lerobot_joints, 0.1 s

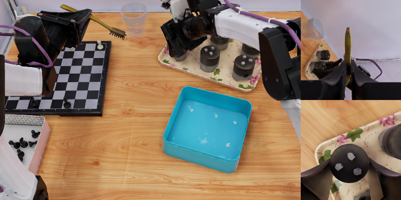R joints 28 141 117 -22 -12 -12, 534 6 39, 51 50 -70, 71 -71 0, 56. L joints 1 90 39 51 12 -81, 456 241 223, 98 -20 0, -3 -16 99, 7. Camera -245 9 765, 62 8 -78, 6 -100 -5
{"right_j1.pos": 27.8, "right_j2.pos": 141.1, "right_j3.pos": 116.9, "right_j4.pos": -21.6, "right_j5.pos": -12.2, "right_j6.pos": -12.1, "right_grip.pos": 65, "left_j1.pos": 1.1, "left_j2.pos": 90.2, "left_j3.pos": 39.4, "left_j4.pos": 51.2, "left_j5.pos": 12.4, "left_j6.pos": -80.7, "left_grip.pos": 8}

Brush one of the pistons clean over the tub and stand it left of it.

{"right_j1.pos": 27.9, "right_j2.pos": 140.8, "right_j3.pos": 118.0, "right_j4.pos": -22.9, "right_j5.pos": -12.1, "right_j6.pos": -12.1, "right_grip.pos": 47, "left_j1.pos": 1.1, "left_j2.pos": 90.2, "left_j3.pos": 39.4, "left_j4.pos": 51.2, "left_j5.pos": 12.4, "left_j6.pos": -80.7, "left_grip.pos": 0}
